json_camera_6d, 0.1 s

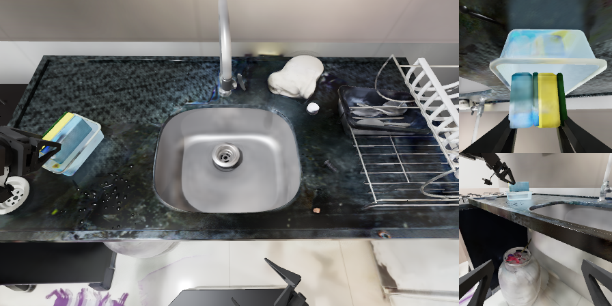R 49 268 494, -71 -63 31, 70 -63 33, 99. L -402 -21 528, 26 -21 94, -92 -36 17, 42. Camera 553, 1 -46 -89
{"right": {"position": [0.049, 0.268, 0.494], "rotation": [0.018, -0.454, -0.891, 0.705, -0.626, 0.334], "gripper": 0.099}, "left": {"position": [-0.402, -0.021, 0.528], "rotation": [-0.304, 0.909, 0.284, -0.916, -0.361, 0.174], "gripper": 0.042}}

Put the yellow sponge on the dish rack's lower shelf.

{"right": {"position": [0.049, 0.268, 0.494], "rotation": [0.017, -0.455, -0.890, 0.704, -0.626, 0.334], "gripper": 0.099}, "left": {"position": [-0.404, -0.028, 0.513], "rotation": [-0.293, 0.909, 0.297, -0.919, -0.353, 0.172], "gripper": 0.040}}
